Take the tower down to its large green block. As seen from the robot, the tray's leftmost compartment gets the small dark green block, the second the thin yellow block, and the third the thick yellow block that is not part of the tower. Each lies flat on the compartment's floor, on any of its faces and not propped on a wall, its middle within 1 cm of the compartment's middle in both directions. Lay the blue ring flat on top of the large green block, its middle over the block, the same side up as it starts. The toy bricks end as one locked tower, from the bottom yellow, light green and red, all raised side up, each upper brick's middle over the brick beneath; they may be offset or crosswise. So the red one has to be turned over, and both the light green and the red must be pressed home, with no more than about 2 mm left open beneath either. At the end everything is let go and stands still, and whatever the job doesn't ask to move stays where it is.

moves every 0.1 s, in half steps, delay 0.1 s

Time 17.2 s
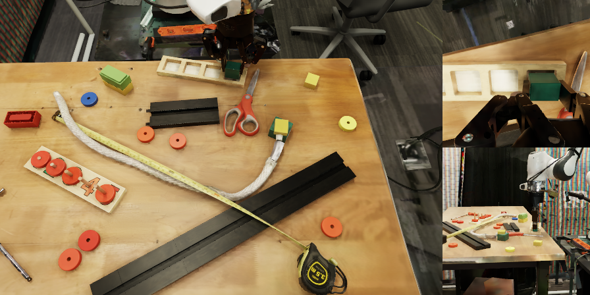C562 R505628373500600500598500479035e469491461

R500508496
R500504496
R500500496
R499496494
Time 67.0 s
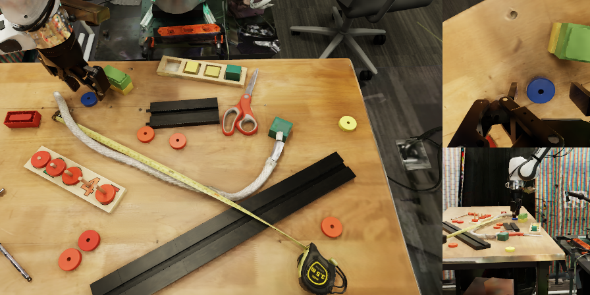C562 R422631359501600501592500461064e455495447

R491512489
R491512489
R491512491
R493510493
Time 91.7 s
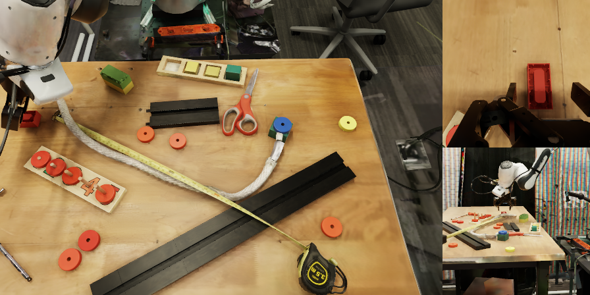C562 R388626343442582499497499600066e454502433

R490518497
R490518497
R490520499
R490522499
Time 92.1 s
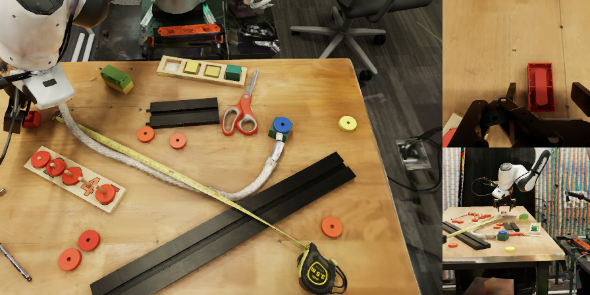C562 R387628343442582499497499600066e454503432

R492518499
R494512497
R494506497
R496502496
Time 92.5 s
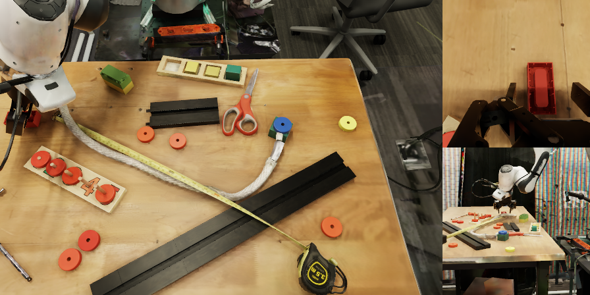C562 R387630343442581499497499600066e453504430

R496502496
R496502498
R496504498
hold
hold
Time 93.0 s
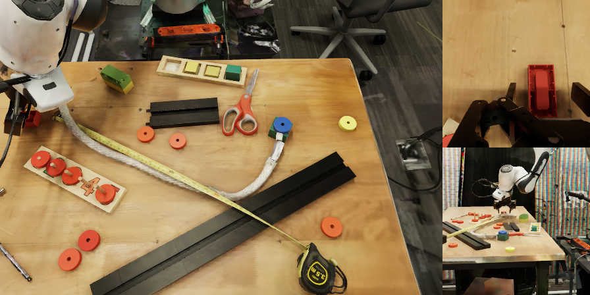C562 R386631343442582498497500600066e453504430

R504502498
R504500498
R504500498
hold
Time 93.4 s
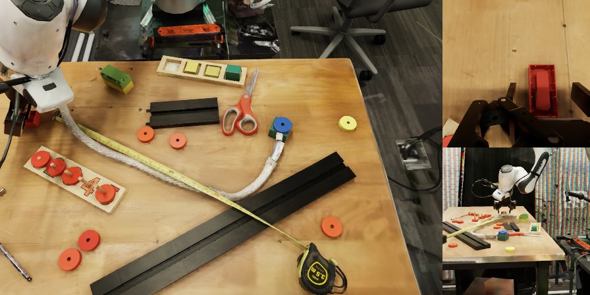C562 R386631343442582498497500600066e453504430

hold
hold
hold
R500498502502500500460
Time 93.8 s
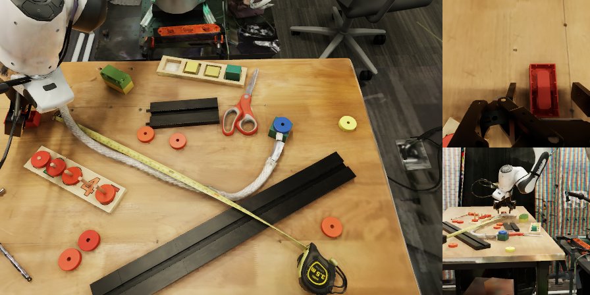C562 R386631342442582498497500600066e453504430

R500498502502500500460
R500498502502500500460
R500498502502500500460
R500500502502500500460
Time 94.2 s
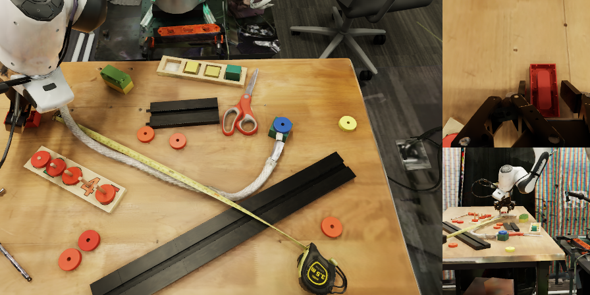C562 R386631342442582498497500600039e453504430

R500500504502500500466
R500500504502500500469
R500500504502500500469
R500500504502500500469
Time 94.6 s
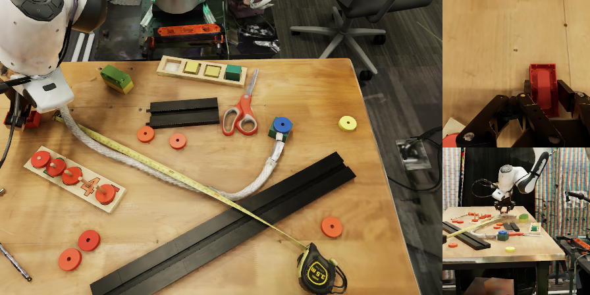C562 R386631342442582498497500600032e453504430

hold
hold
hold
hold
R500484502500500496490
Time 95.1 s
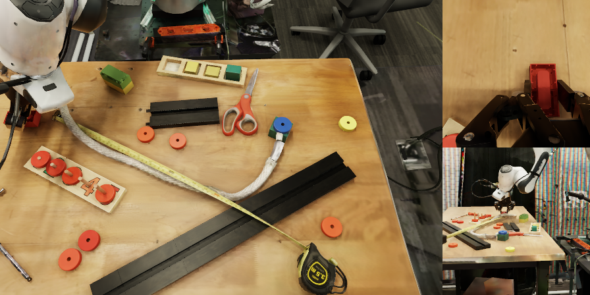C562 R386631342442582498497500600032e453504430

R502468502497502492490
R500452502493506475490
R500436504490510459490
R491424511484514443490
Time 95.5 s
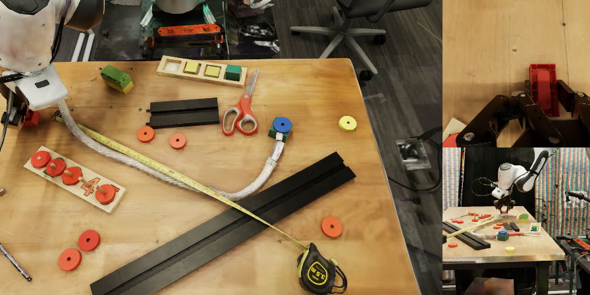C562 R387629342448586499499500600032e451503432

R484416518481518434490
R477420526481518430490
R473428529481518428490
R469444531479518428490
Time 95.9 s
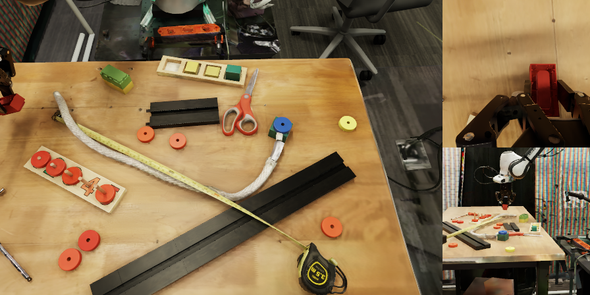C562 R384619345481598495511507599032e446500440

R463458532478518426490
R457476530478518426490
R451490529480520426490
R448512523480520426490
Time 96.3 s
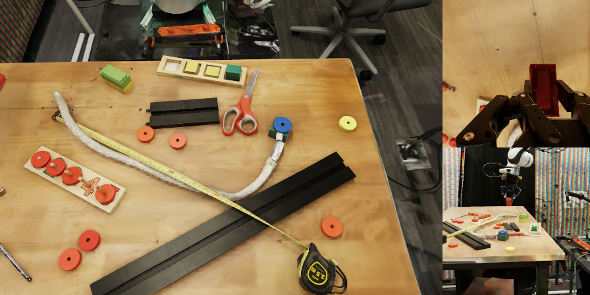C562 R380612352519597485525510596032e438500444

R445530518482520425490
R451548511482520425490
R454560507484520425490
R464562498485518433490
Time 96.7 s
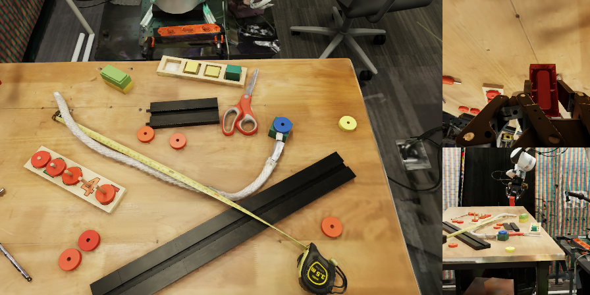C562 R375614357553580472538507592032e424507442

R471562493488516441490
R479556490492510461490
R485550487498504478490
R489538489501500492490
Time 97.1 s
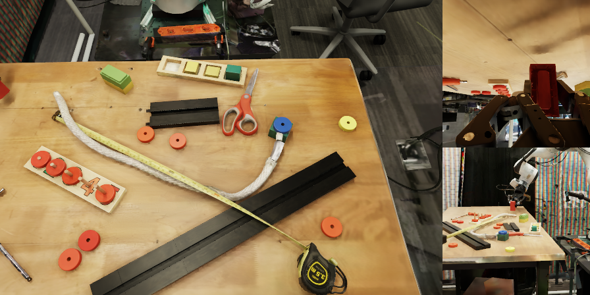C562 R372623358571559461547501588032e410520440

R491526491
R491516495
R490510499
R490508503
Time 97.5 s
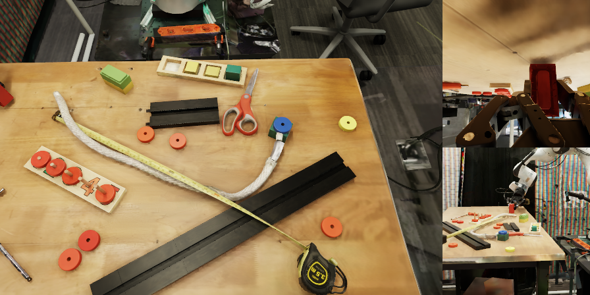C562 R372626356572557461547501588032e407524438

R490508503
R492510505
R492510505
R492510505
R495508507
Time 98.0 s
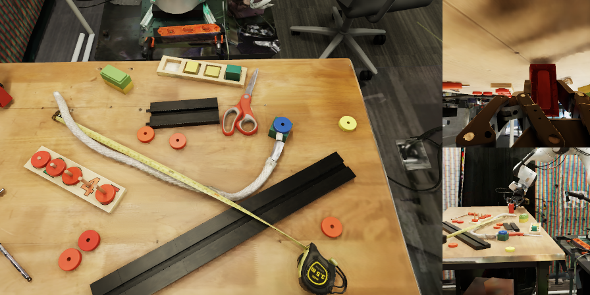C562 R371626356572557461547501588032e407524438

R495506507
R497502506
R498500504
hold
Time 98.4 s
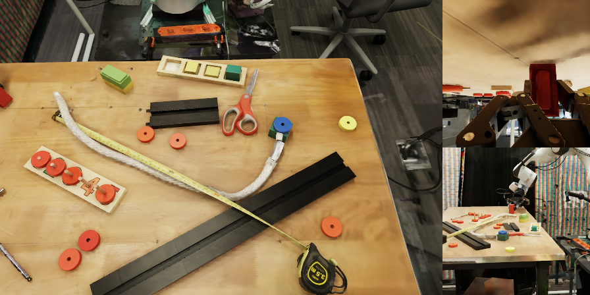C562 R370627357572557461547501588032e406525438

hold
hold
hold
hold
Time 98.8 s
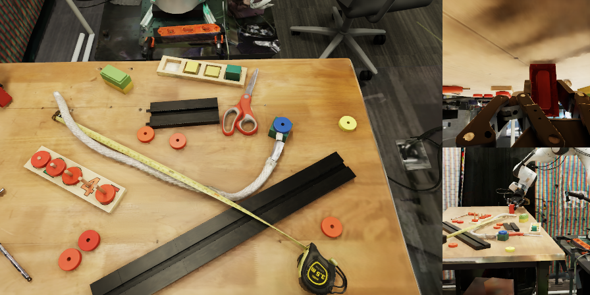C562 R370627357572558462547500588032e406525438

hold
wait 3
R500500500
R500502500
R500502500500500500540
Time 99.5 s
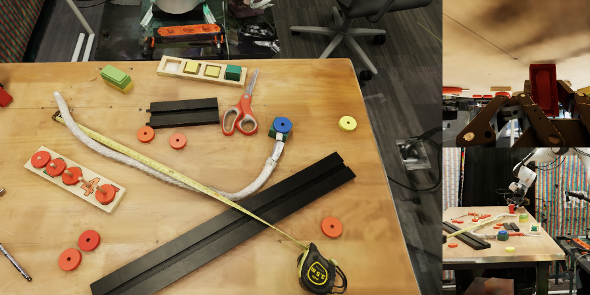C562 R370627357572558462547499588032e406525438

R500502500500500500540
R500502500500500500540
R500502500500500500540
R500502500500500500532
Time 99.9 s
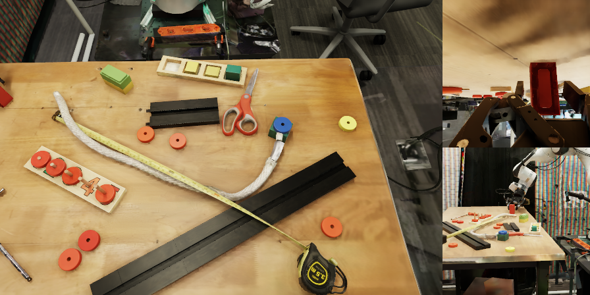C562 R370627357572558462547499588054e406525438

R500502500500500500523
R500502500500500500514
R500502500500500500505
hold
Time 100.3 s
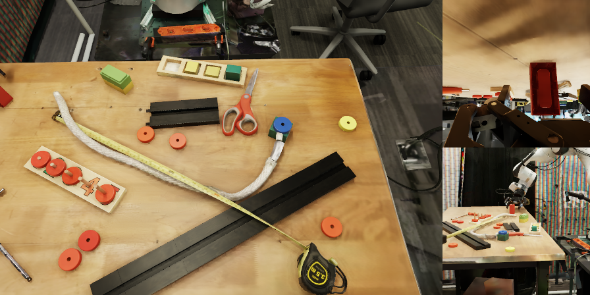C562 R370627357572558462547499588081e406525438

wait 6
R494488501500502502500
R490478505503502506500
R488474505510500521500
R490472505518500536500
R494470501528502554500
